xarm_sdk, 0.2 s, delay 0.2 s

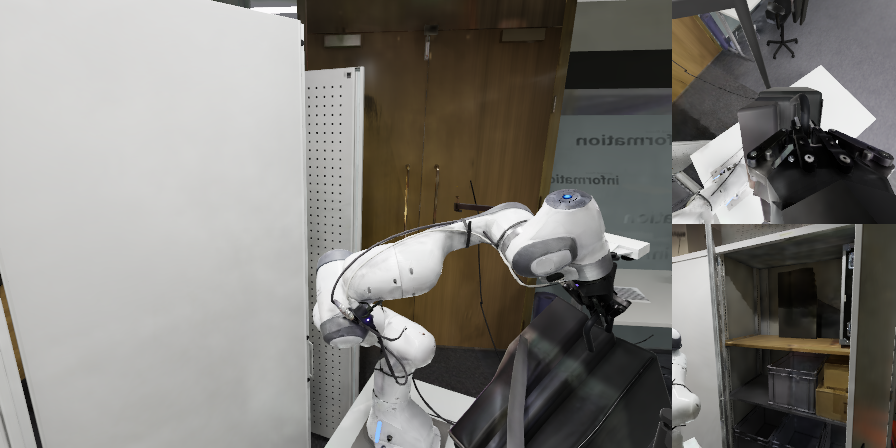R -467 -16 526, -33 -46 -83, -80 60 -2, 13. Camera -284 891 915, 46 -86 -24, -88 -47 0
arm.set_servo_cartesian([-466.8, -15.9, 525.6, -178.9, -34.4, -127.5])
arm.set_gripper_position(128)

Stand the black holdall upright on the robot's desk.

arm.set_servo_cartesian([-515.6, -70.7, 453.8, -176.9, -33.8, -128.6])
arm.set_gripper_position(1)
